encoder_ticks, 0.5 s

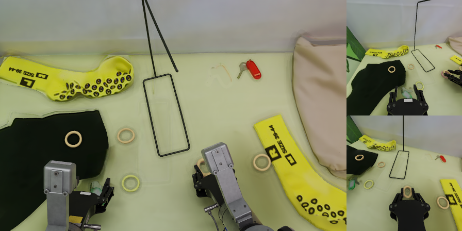R joints -21 14 -22 -119 8 43 -7, 379 -63 30, 71 29 -64, 38 -93 -1, 28. L joints 37 17 14 -135 -18 42 21, 333 172 73, 76 -7 -64, -10 -100 0, 57. Camera 154 -5 851, 39 2 -92, 1 -100 -1
1813,2208,1792,698,2136,2539,1973,28,2471,2245,2208,516,1840,2526,2285,57

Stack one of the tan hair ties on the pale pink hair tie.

1813,2206,1790,705,2134,2534,1973,52,2471,2245,2208,516,1840,2526,2285,56
